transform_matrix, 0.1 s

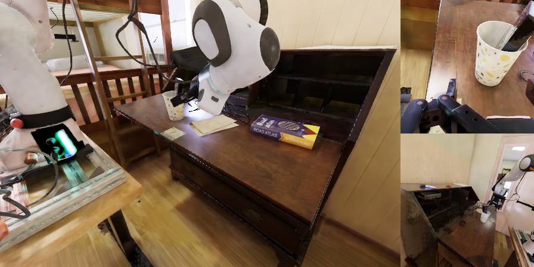R 340 -229 108, 16 87 -46, 98 -10 14, 77. Camera -40 -647 273, 65 59 -48, 66 -75 -2
matrix: -0.078 0.984 0.158 0.340 0.479 -0.102 0.872 -0.229 0.874 0.144 -0.463 0.108; gripper: 0.077

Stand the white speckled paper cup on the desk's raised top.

matrix: 0.020 0.965 0.263 0.344 0.365 -0.252 0.896 -0.226 0.931 0.078 -0.357 0.088
